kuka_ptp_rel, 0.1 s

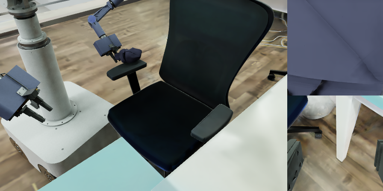R joints 9 26 3 -138 17 55 63, 374 -299 875, 63 34 -70, 48 -88 1, 41. L joints 55 41 11 -105 70 78 -119, 76 338 650, 74 -9 -67, -13 -99 -1, 19. Camera 906 -510 1353, -46 62 -64, 80 60 0

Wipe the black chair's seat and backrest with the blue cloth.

R: GRIP(41.1)
L: PTP_REL {A1 -0.62, A2 -0.96, A3 -0.60, A4 -2.72, A5 -2.63, A6 -1.55, A7 2.42}
L: GRIP(0.0)
